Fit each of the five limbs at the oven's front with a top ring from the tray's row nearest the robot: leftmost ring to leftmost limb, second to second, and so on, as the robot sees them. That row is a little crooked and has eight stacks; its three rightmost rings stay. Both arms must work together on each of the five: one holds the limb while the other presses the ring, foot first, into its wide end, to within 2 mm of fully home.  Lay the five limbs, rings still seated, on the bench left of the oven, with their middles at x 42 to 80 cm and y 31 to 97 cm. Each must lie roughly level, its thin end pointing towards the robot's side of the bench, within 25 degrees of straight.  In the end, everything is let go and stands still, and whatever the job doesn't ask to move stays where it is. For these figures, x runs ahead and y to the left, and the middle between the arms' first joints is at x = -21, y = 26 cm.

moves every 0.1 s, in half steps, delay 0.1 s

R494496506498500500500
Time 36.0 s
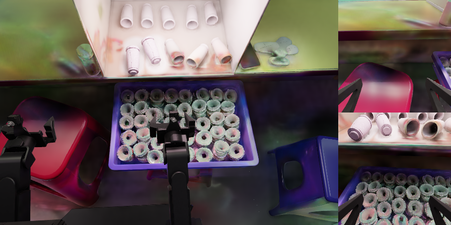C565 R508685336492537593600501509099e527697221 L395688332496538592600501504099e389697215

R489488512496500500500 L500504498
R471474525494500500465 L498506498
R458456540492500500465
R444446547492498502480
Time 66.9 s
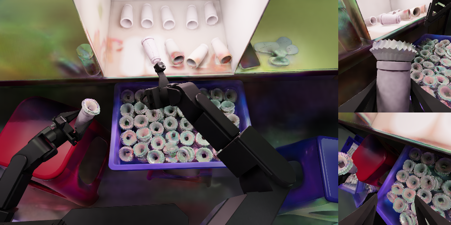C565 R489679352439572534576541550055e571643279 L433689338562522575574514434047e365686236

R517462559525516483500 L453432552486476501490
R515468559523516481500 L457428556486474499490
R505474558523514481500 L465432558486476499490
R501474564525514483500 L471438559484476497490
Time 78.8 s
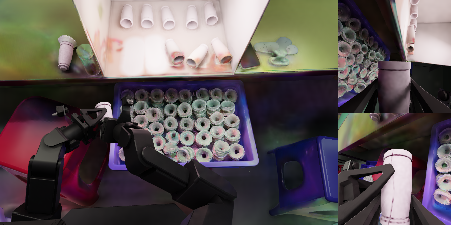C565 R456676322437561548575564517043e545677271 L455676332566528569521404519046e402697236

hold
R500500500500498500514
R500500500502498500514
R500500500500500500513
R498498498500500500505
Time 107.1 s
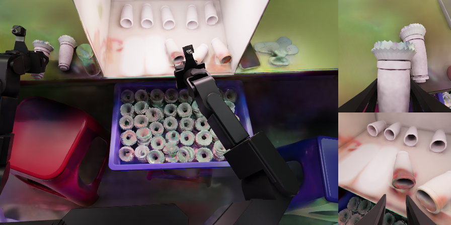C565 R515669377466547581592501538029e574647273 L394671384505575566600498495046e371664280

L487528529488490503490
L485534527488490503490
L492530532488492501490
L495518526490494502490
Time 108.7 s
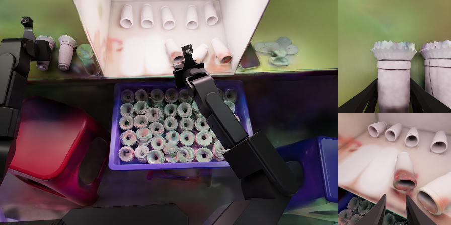C565 R514669377466547581592501539029e574647274 L391680395498582557600499505046e378654292

hold
hold
R496508506 L500500500500500500517
R493514514498502500500 L502500500498500500517
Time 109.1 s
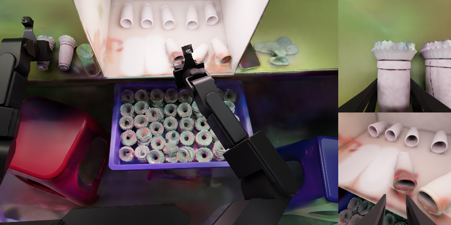C565 R514669377466547581592500539029e572647275 L391680395498582557600499505047e378653292

R486528531494504498500 L500492496498500500515
R482536545494504498500 L500486490
R484534547494502500500 L501468476504504500500
R490536542 L502450464508508500500
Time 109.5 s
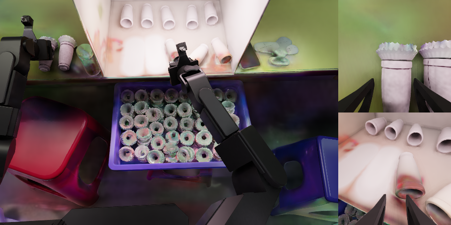C565 R509675384466550580592501538029e568648280 L393676394499582557600499503061e377654291

R505522528 L500450454514516501500
R507512516 L499464448516524501500
R508502506 L509474440518530499518
R504500504 L513474439522532499518
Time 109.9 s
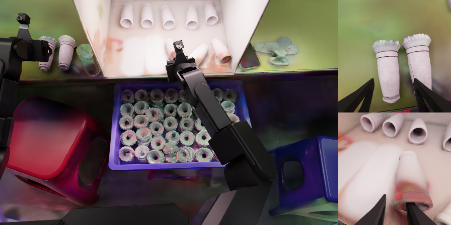C565 R509678387467551580593501537029e564649283 L397667386509577564599501485069e371659285

R502498502500502498471 L517482437524532499510
R502498502500502498471 L519490435522532499500
R500494500500500500485 L523498433520532499500e453526438
R498492498500500500490 L523500435520532499500e455520438
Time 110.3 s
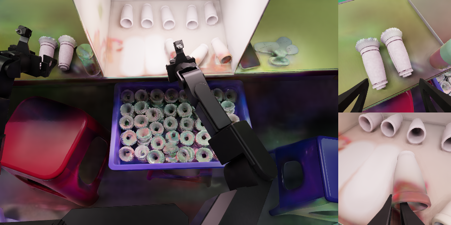C565 R509678388468551580593500537011e564649283 L403664375527565571592503462079e364665275

R497478488500500500490 L523506433520532505500
R493464476500500500490 L535514434518534503500
R486452457 L539518434518536501500
R489454443 L533520436518534501500
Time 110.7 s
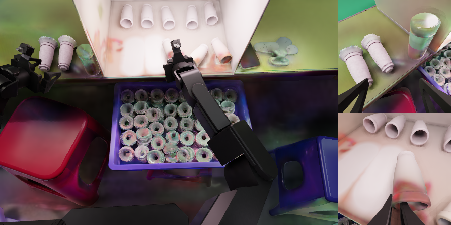C565 R506673384469552580593500536011e565649282 L411664365544553572580513442079e358668266

R483464433498494502490 L533524436516532503500
R476484425494488502490 L537524436516534503500
R476496423488486501490e522512467 L539524436518534503500
R476496423484484501490e520510469 L535528440518532505500
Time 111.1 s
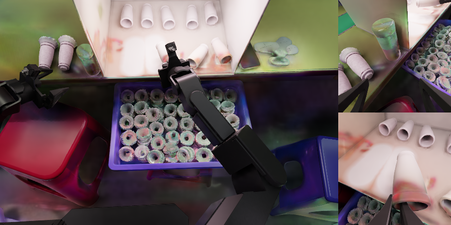C565 R502668372464555575591502542011e569648278 L420665354561542567563524426079e354669259

R474498427484484503490 L537530440516534503500
R473502429484484503490 L539528442516534503500
R473508429484484501490 L539530444516532505500
R473514429484484501490 L541530444516534503500
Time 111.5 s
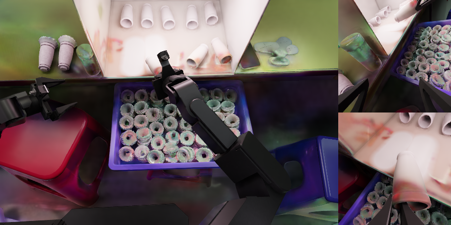C565 R495667359455563564585509552011e571649275 L429669345576534555543536418079e352669257

R469518428482482501490 L545530444516534503500
R469522428482482501490 L542532450516532503500
R467524430482484501490 L548530450516534501500
R467530428480484499490 L554530453514534501500
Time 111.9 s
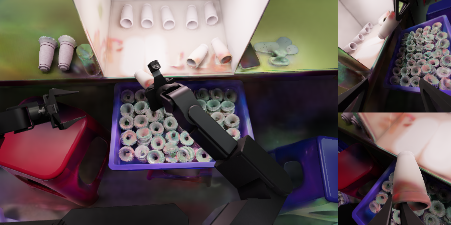C565 R487669347447568551578516560011e572650274 L438673336588528539521550416079e353670257

R463532430480482501490 L560528459516534501500
R459530432480482501490e488524491 L564524465518536501500
R459532434480482501490e484528493 L555514481514530501500
R453528440484484505490 L542512492510522500500
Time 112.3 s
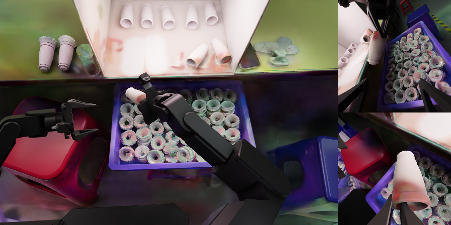C565 R480675335443574535571524566011e571652273 L450678328595525519500561421079e356669261

R470520457488490503490 L528514495508514500500
R478518463488490501490 L514512497502508502500
R478520465488490501490 L504508498
R478518467490492502490 L502504502502502500500
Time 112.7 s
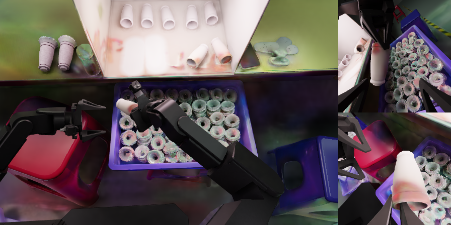C565 R475677329440576527566528569011e568655274 L454679328596525513494564424079e358668266

R481516469490494502490 L502506500
R485516471492494502490 L502506500
R487514477494494502490 L502502500
R489514477492496502490
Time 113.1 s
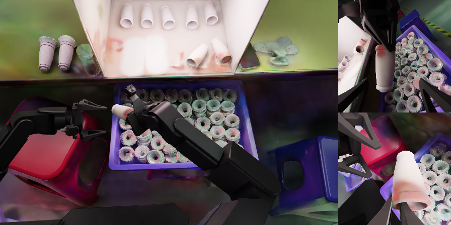C565 R473679326439576523564530571011e567656274 L455680327596524512493565424079e358668266

R489514477492496502490
R489514475492496502490
R491514478492496500490
R493510482494496500490
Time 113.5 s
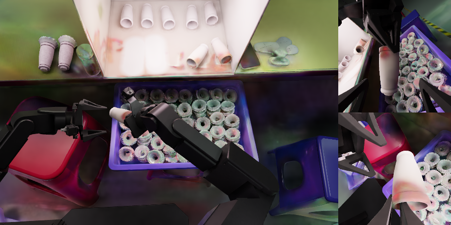C565 R471680324439577519563532571011e566656275 L455680327596524512493565424079e358668266

R495506486
R496504490
R496504490
R496504490
R498504490
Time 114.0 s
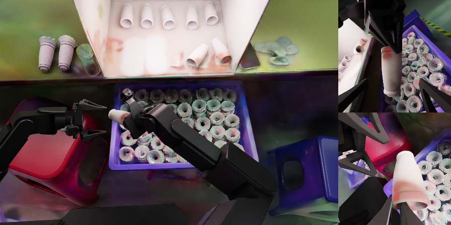C565 R471680324439577518562532571011e566657275 L455680327596524512493565424079e358668266

R498504492
R500504496
hold
hold
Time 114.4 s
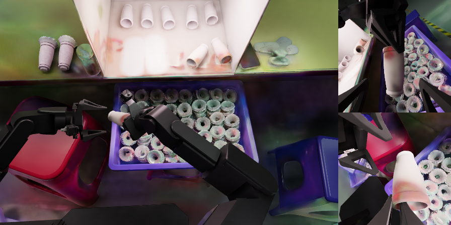C565 R470681323438577517562533571011e566657274 L455680327596524512493565424079e359668266

L510504500
L520506501498498502500
L544510502496494504500
L560510505496492504500
L566510505498494500500
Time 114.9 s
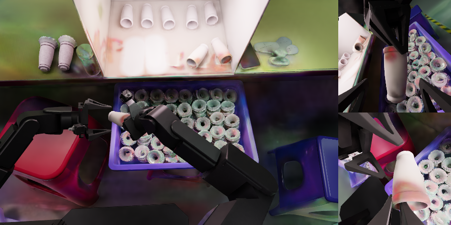C565 R470681323438577517562533571011e566657274 L462681330594528517495564423079e363670268

L560514503496496500500
L536520500
L520514497
L504512500
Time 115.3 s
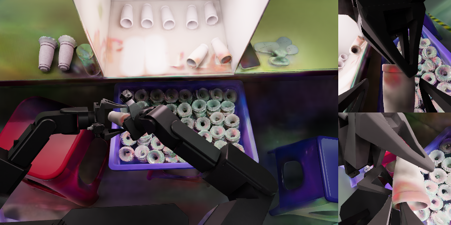C565 R470681323438577517562533571011e566657274 L471682330594528518496563422079e370673271

L500508498
L500506498500500500460
L500504498500500500460
L500508498500500502460
